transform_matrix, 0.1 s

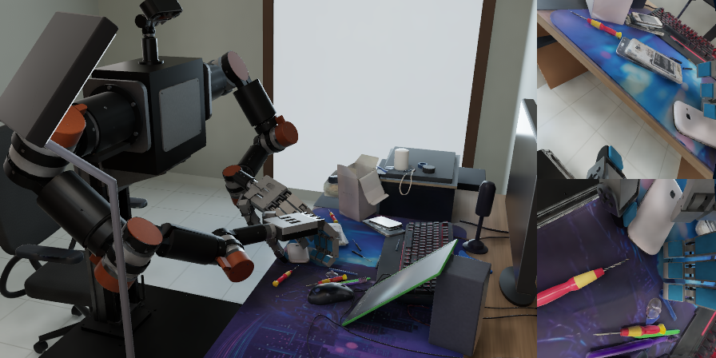R 461 -35 15, 9 0 -100, -95 -30 -8, 58, tips -99 -57 141, -112 -130 143, -85 -146 139, -59 -163 137. L 364 95 15, 33 37 -87, 94 -19 28, 142, tips -104 37 147, -157 205 126, -125 219 128, -92 231 129. Camera 847 -1352 754, -32 88 -34, 94 34 0
right matrix: 0.295 -0.952 0.087 0.461 -0.955 -0.296 0.003 -0.035 0.023 -0.084 -0.996 0.015; gripper: 0.058; thumb: -0.099 -0.057 0.141; index: -0.112 -0.130 0.143; middle: -0.085 -0.146 0.139; ring: -0.059 -0.163 0.137
left matrix: 0.063 0.942 0.328 0.364 0.910 -0.189 0.368 0.095 0.409 0.276 -0.870 0.015; gripper: 0.142; thumb: -0.104 0.037 0.147; index: -0.157 0.205 0.126; middle: -0.125 0.219 0.128; ring: -0.092 0.231 0.129

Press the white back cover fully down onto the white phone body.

right matrix: 0.294 -0.952 0.088 0.461 -0.955 -0.295 0.002 -0.035 0.024 -0.085 -0.996 0.015; gripper: 0.060; ring: -0.058 -0.163 0.136
left matrix: 0.064 0.943 0.328 0.360 0.910 -0.189 0.368 0.094 0.409 0.275 -0.870 0.015; thumb: -0.104 0.038 0.147; index: -0.158 0.206 0.126; ring: -0.092 0.230 0.129
